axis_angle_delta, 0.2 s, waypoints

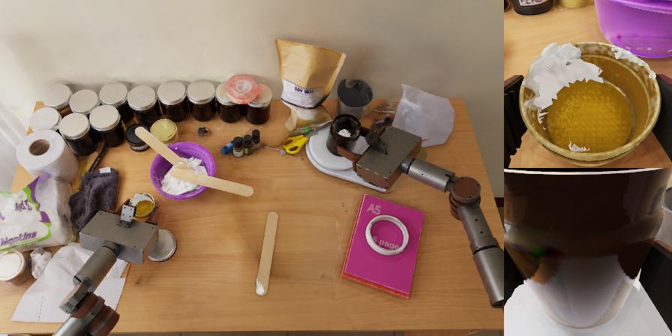R 621 -246 80, 63 71 -31, 74 -67 0, 71. L 461 267 30, 84 -23 -49, -27 -96 -1, 64. Camera 36 5 989, 49 0 -87, -1 -100 0

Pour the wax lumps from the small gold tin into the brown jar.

right position: 0.0 0.0 0.0; rotation: -0.26 0.24 0.93 0.4; gripper: 3.4
left position: 0.0 0.0 0.0; rotation: 0.32 -0.95 0.01 0.2; gripper: 6.3
